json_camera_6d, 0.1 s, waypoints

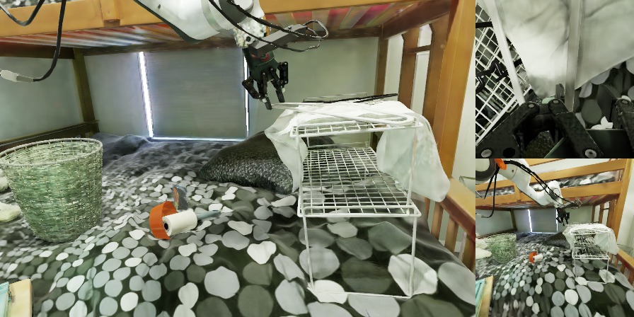R 103 -155 824, 36 83 41, -82 50 -28, 41. Camera 492, -5 -96 -29
{"arm": {"position": [0.103, -0.155, 0.824], "rotation": [0.436, 0.241, -0.867, -0.823, 0.496, -0.276], "gripper": 0.041}}

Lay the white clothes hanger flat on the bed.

{"arm": {"position": [0.114, -0.150, 0.837], "rotation": [0.435, 0.236, -0.869, -0.816, 0.511, -0.270], "gripper": 0.040}}
